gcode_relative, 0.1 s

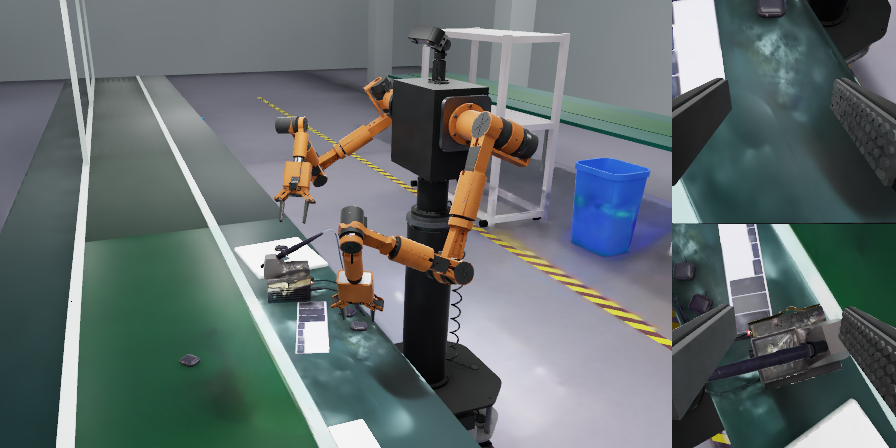R 453 -74 260, 27 47 -84, 87 -48 1, 65. L 406 376 142, -26 -48 -84, -88 47 0, 65. Camera 938 1681 912, -32 -88 -34, -94 34 0

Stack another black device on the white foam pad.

T1 G91 G1 X-7.9 Y26.9 Z-10.2 A-1.0 B0.9 C0.3 S67.0
T2 G91 G1 X0.0 Y0.0 Z0.0 A0.0 B0.0 C0.0 S66.7
